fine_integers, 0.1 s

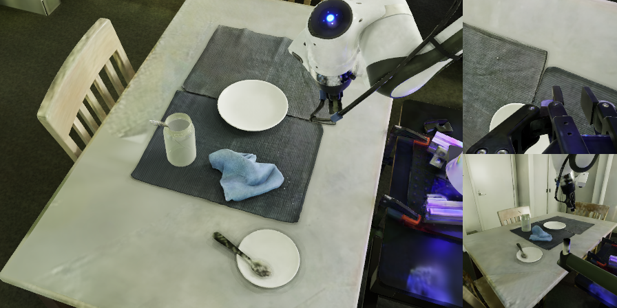R 372 27 219, -9 -45 -89, -31 86 -40, 26. Camera 344 826 977, 20 -59 -78, -95 -33 0
37214,2669,21920,4269,-28738,6571,2556

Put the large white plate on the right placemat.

42964,2815,15856,7429,-28942,9078,2588
